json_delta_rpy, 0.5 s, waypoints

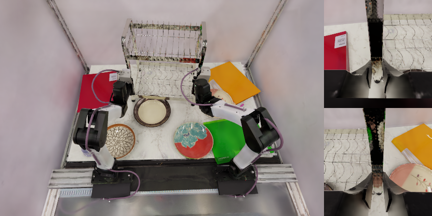R 446 -150 178, 95 -8 -29, -9 -100 -1, 20. L 481 230 151, 97 -11 -23, -12 -99 -1, 20. Camera -185 47 970, 52 0 -85, -2 -100 -1

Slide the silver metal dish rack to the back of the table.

{"right": {"position": {"x": 19.0, "y": 11.0, "z": -1.6}, "rotation": {"roll": 0.7, "pitch": 0.7, "yaw": 5.6}, "grip": 0.00}, "left": {"position": {"x": -11.9, "y": 11.6, "z": 0.3}, "rotation": {"roll": 0.4, "pitch": 1.3, "yaw": 5.2}, "grip": 0.00}}
